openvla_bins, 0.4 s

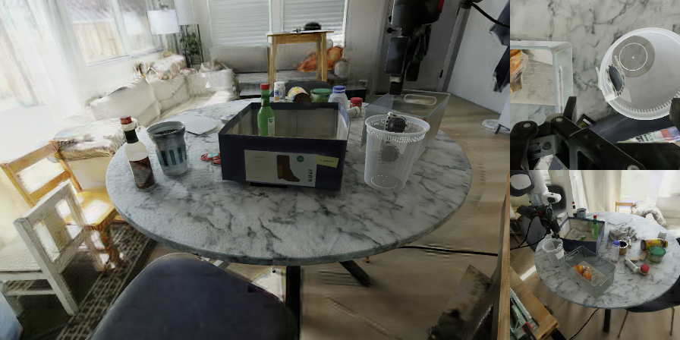R 298 -165 532, 14 83 54, -67 48 -56, 88. Camera 339, -6 -87 -49

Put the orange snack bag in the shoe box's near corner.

182 102 189 138 156 132 254
